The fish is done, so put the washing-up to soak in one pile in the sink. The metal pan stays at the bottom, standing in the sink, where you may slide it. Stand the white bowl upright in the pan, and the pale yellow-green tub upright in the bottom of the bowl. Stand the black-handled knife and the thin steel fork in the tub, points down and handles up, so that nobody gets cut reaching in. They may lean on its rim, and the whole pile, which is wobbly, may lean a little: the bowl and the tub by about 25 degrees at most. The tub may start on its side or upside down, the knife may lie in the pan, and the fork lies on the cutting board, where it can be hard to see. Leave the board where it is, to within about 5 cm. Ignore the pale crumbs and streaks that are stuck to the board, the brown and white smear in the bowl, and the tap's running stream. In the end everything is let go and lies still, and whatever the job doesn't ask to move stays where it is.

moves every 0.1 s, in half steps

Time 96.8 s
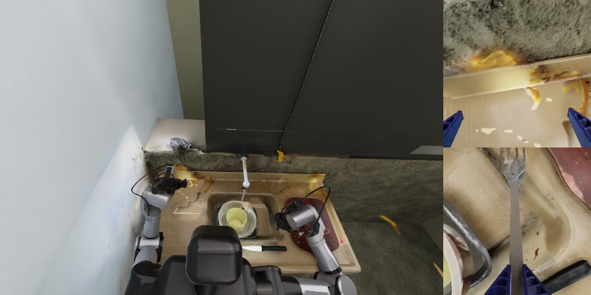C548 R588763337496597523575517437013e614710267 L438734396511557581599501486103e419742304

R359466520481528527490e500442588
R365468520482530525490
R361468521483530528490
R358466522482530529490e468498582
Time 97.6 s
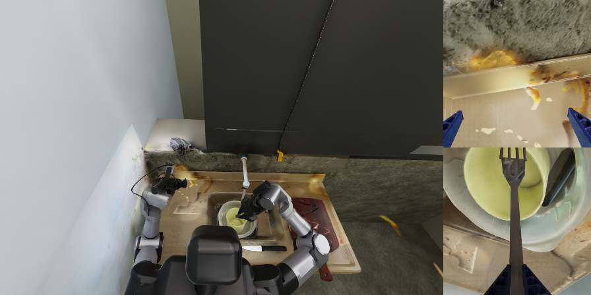C548 R528749345461592504527516405013e602708300 L438734396511557581599501486103e419742304

R367468517483530528490e454508553
R401476513488522521490e467502536
R434484509491512512490
R468490505496506505490
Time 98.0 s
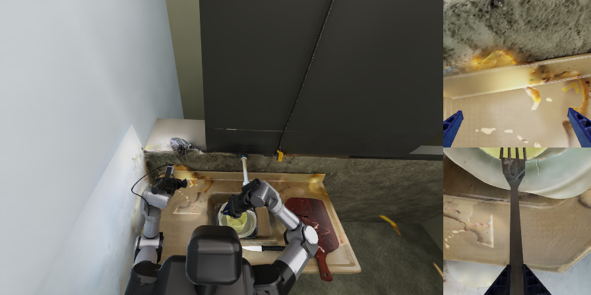C548 R509745347450587503511510401013e595710307 L438734396511557581599501486103e419742304

R490496503
hold
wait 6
R509524504499500508490
R516548508496500516490
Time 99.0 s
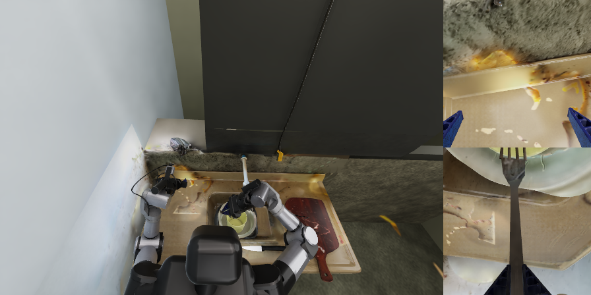C548 R510748348447584503512511401013e595713306 L438734396511557581599501486103e419742304

R526580510489502523490
R527596513488502530490
R529590509488504525490
R522570509490504520490
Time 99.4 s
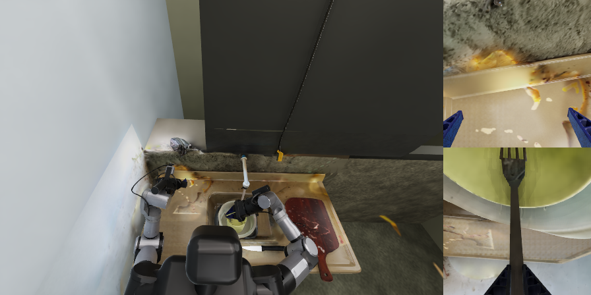C548 R515766350432574498510506401013e597724297 L438734396511557581599501486103e419742304

R514544508492502514490
R509532505494502510490
R504514501498502506516
R501506498499502502516
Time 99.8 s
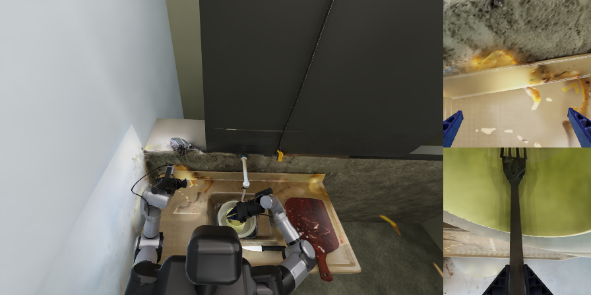C548 R516771351428570497509504400020e595728295 L438734396511557581599501486103e419742304

R498498499499500502512
hold
hold
hold
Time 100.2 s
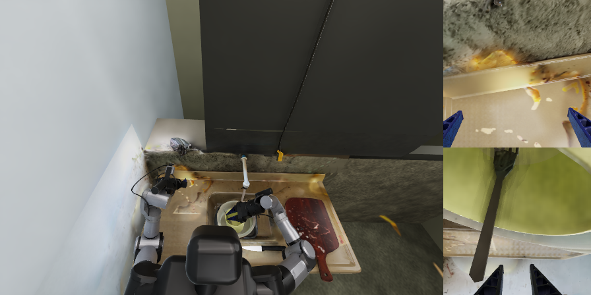C548 R517771351428569497508504400027e595728295 L438734396511557581599501486103e419742304

hold
hold
hold
hold
R500474500
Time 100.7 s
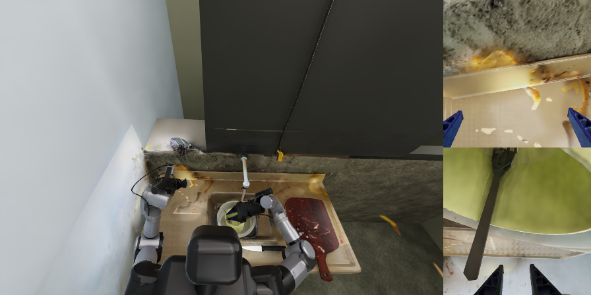C548 R516770351428569496509503400027e596727295 L438734396511557581599501486103e419742304

R500448500
R511418494
R521404480501500496500
R552424449502502488508
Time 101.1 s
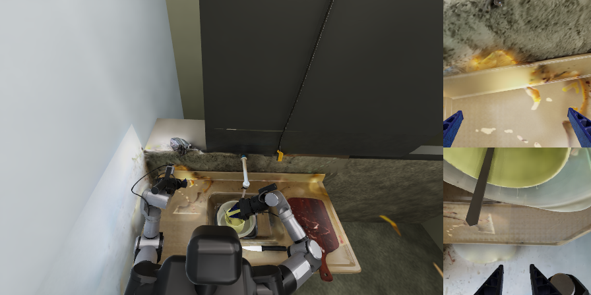C548 R520754347429570497508503400029e601720293 L438734396511557581599501486103e419742304

R574452420501502486508
R588470406500504483511
R589472404500504483507
R592484412498504482510
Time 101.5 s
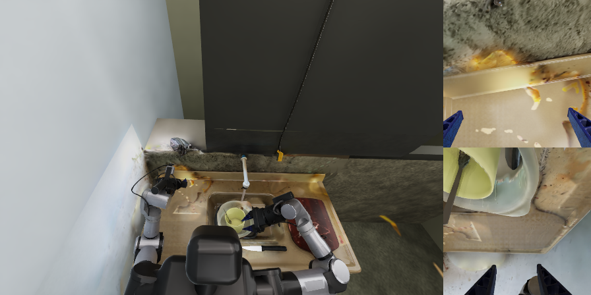C548 R538746329437578498505502400042e613708274 L438734396511557581599501486103e419742304

R594496419498504482507
R598514435498506482506
R599530449499506480500
R600552468498506482500
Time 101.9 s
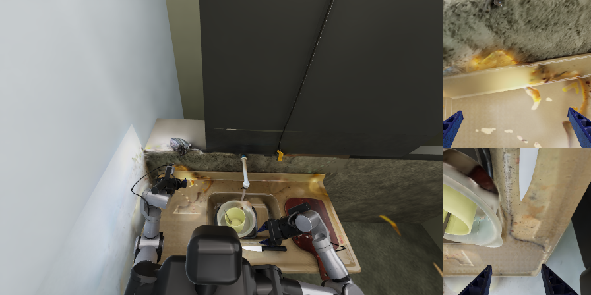C548 R559751316448586500503501400049e616705257 L438734396511557581599501486103e419742304

R602568482498506482500
R605580489496508481500e498492467
R604584493496506481500e501486477
R578590494497506486500
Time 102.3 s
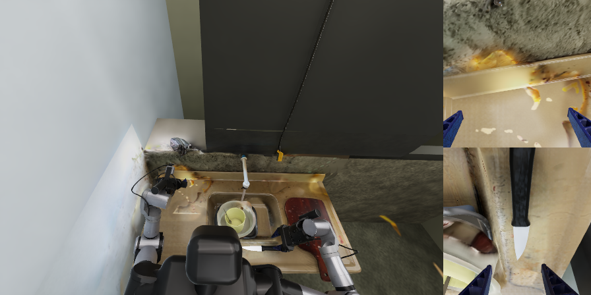C548 R580767315460592501500501400049e615706251 L438734396511557581599501486103e419742304

R549590495497506492500
R524574494
R507558498
R500530500
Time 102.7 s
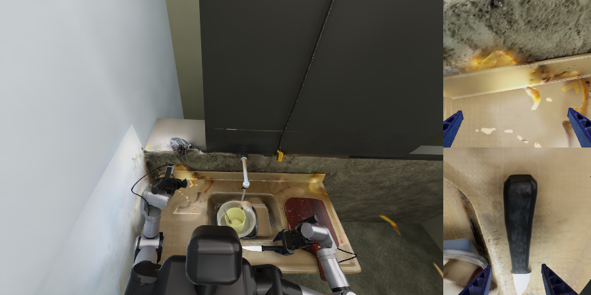C548 R585781314462593500498499400049e614709250 L438734396511557581599501486103e419742304

R500508500
hold
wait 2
R501506498
R501512498
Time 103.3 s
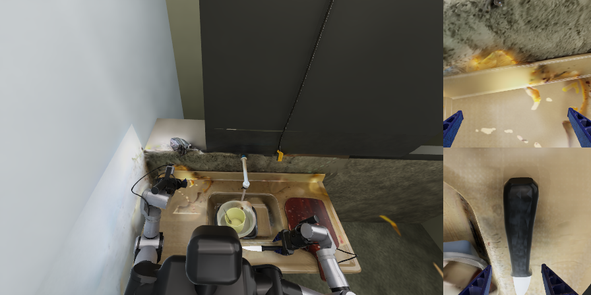C548 R585782314462593501498500400049e614710250 L438734396511557581599501486103e419742304

R500514496
R500514496
R501514496500502500500
R501512496
